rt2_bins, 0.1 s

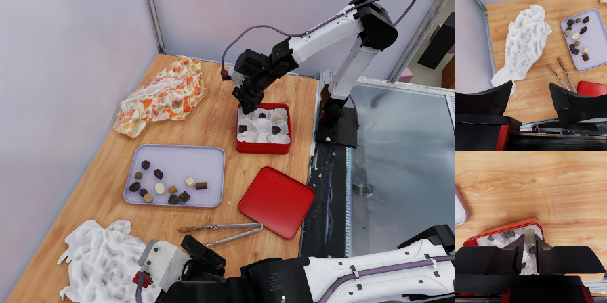R 300 -257 60, 52 -3 -85, -7 -100 -1, 22. L 301 368 232, 75 -12 -64, -16 -99 0, 86. Camera 192 428 817, 14 -54 -83, -97 -24 -1

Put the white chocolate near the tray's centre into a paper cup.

0 128 128 124 128 128 128 210 128 128 128 128 128 128 0
